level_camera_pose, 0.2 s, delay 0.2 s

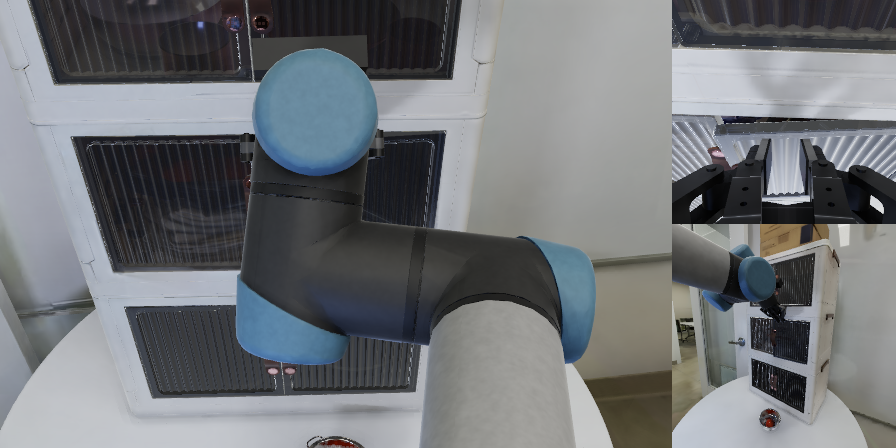R -27 429 576, -5 67 74, 100 1 6, 21. Camera 947, 0 67 74, 100 1 0
R493607394495567574600501506021

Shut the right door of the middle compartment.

R493608395495567574600501506021
